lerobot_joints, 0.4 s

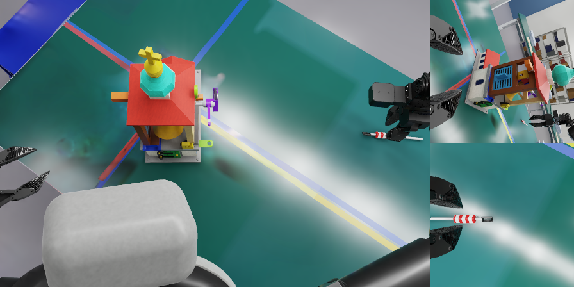R joints -88 -61 118 -54 -17 -9 62, 461 -546 71, 0 4 -100, 100 -4 -1, 27. L joints 93 66 43 -112 36 -41 -20, 289 303 191, 62 -72 -31, -79 -57 -23, 54. Camera 78 -111 1114, 29 2 -96, 6 -100 0
{"right_j1.pos": -88.3, "right_j2.pos": -61.3, "right_j3.pos": 117.7, "right_j4.pos": -54.4, "right_j5.pos": -17.4, "right_j6.pos": -9.4, "right_j7.pos": 62.4, "right_grip.pos": 29, "left_j1.pos": 93.3, "left_j2.pos": 66.2, "left_j3.pos": 43.0, "left_j4.pos": -112.5, "left_j5.pos": 35.7, "left_j6.pos": -40.7, "left_j7.pos": -20.3, "left_grip.pos": 59}

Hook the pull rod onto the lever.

{"right_j1.pos": -86.9, "right_j2.pos": -59.3, "right_j3.pos": 117.9, "right_j4.pos": -51.3, "right_j5.pos": -16.8, "right_j6.pos": -9.7, "right_j7.pos": 61.5, "right_grip.pos": 28, "left_j1.pos": 93.3, "left_j2.pos": 66.2, "left_j3.pos": 43.0, "left_j4.pos": -112.5, "left_j5.pos": 35.7, "left_j6.pos": -40.7, "left_j7.pos": -20.3, "left_grip.pos": 59}
